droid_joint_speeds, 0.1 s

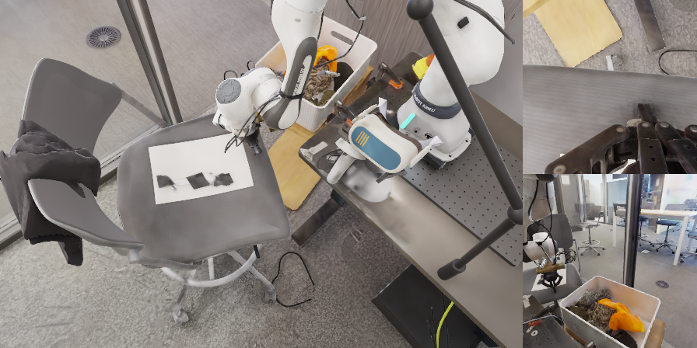R joints 34 49 17 -116 -37 146 8, 401 -311 113, -21 5 -98, 31 95 -2, 0. Camera 817 200 1218, -30 -34 -89, -76 65 0

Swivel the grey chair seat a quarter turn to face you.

[0.02, 0.01, -0.01, 0.03, -0.03, -0.03, -0.01, 1.00]
